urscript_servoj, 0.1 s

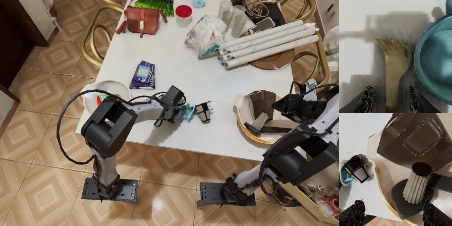R joints -49 98 92 -83 -36 -29, 278 -396 210, 45 38 -81, -21 -83 -51, 56. L joints -36 108 60 -16 -4 -7, 340 -4 14, 38 -20 -90, -48 -88 -1, 36. Camera -91 6 858, 46 0 -89, 4 -100 1
servoj([-0.8522, 1.7074, 1.5995, -1.4564, -0.6238, -0.5147]) # right
rq_move(102) # right
servoj([-0.6228, 1.8896, 1.0431, -0.2825, -0.0708, -0.1181]) # left
rq_move(157) # left

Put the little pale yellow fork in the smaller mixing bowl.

rq_move(101) # right
servoj([-0.6232, 1.8858, 1.0476, -0.2925, -0.0756, -0.1149]) # left
rq_move(172) # left
